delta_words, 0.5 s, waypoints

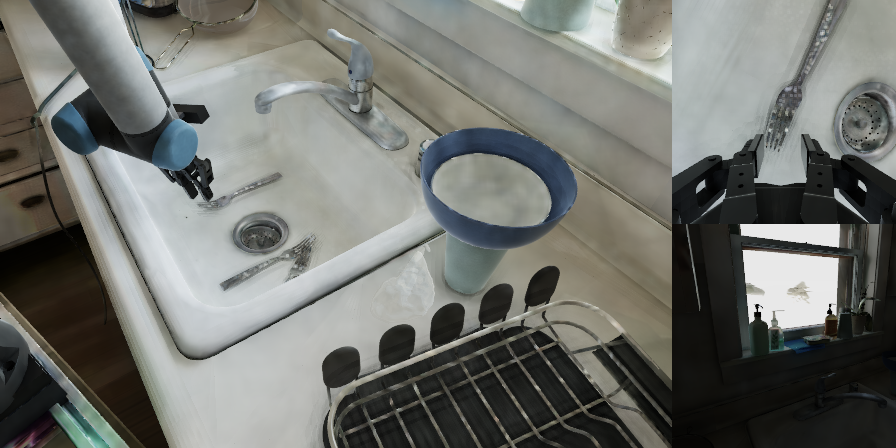R -281 690 734, 25 97 -5, 87 -24 -43, 34. Camera 557, 0 73 68, 100 0 0

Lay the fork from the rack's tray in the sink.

R right 1 up 134 tipaway 0 open 51
